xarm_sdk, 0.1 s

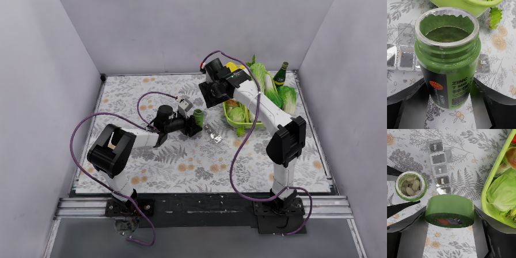R 386 -49 207, 50 25 -83, 44 -90 0, 49. L 348 20 89, 47 -82 -33, -77 -56 30, 49. Camera -197 11 943, 52 3 -85, 0 -100 -3
right.set_servo_cartesian([386.4, -49.3, 207.1, -179.9, -34.1, 26.3])
right.set_gripper_position(447)
left.set_servo_cartesian([348.1, 20.0, 89.5, 137.5, -63.8, -14.6])
left.set_gripper_position(450)

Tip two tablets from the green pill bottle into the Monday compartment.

right.set_gripper_position(66)
left.set_servo_cartesian([338.1, 17.3, 75.5, 124.3, -50.4, -9.4])
left.set_gripper_position(58)
